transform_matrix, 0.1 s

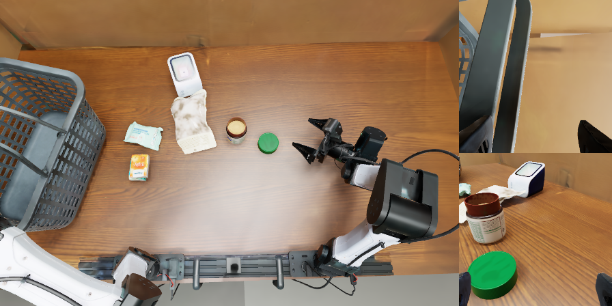R 371 -215 94, 58 79 -18, 80 -60 -2, 92. L 256 500 475, 85 49 -19, 16 9 98, 55. Camera 52 18 902, 31 -1 -95, -2 -100 0
right matrix: 0.128 0.801 0.584 0.371 0.134 -0.598 0.790 -0.215 0.983 -0.022 -0.184 0.094; gripper: 0.092
left matrix: -0.496 0.162 0.853 0.256 0.868 0.093 0.487 0.500 0.000 0.982 -0.187 0.475; gripper: 0.055

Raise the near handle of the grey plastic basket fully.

right matrix: 0.130 0.801 0.584 0.371 0.133 -0.598 0.791 -0.215 0.983 -0.025 -0.184 0.094
left matrix: -0.525 0.184 0.831 0.256 0.851 0.115 0.512 0.511 -0.001 0.976 -0.217 0.465; gripper: 0.054
